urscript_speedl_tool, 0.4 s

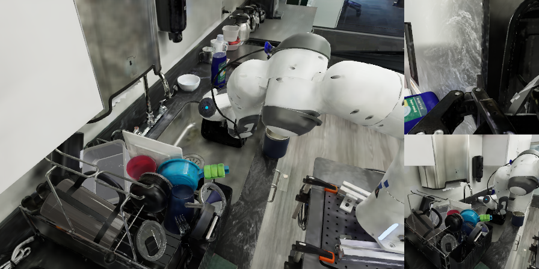R 132 707 1021, 33 57 75, -22 82 -53, 41. Camera 705, 0 63 77, 100 0 0

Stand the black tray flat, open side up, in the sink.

speedl(in_tool([0.001, 0.004, 0.008, 0.03, 0.00, 0.00]), a=5)
rq_move(135)
